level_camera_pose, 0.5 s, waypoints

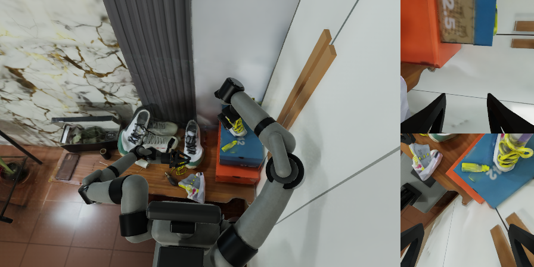R 146 805 514, 1 100 4, 78 -3 63, 89. L -47 1122 482, 99 17 -1, 17 -99 -1, 44. Camera 1346, 1 87 49, 100 -1 0
R537701379501600504578497563089 L488780371599517499517401499044

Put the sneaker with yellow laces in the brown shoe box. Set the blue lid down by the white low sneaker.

R537702380502600504577496564089 L505776397599500490500400500045
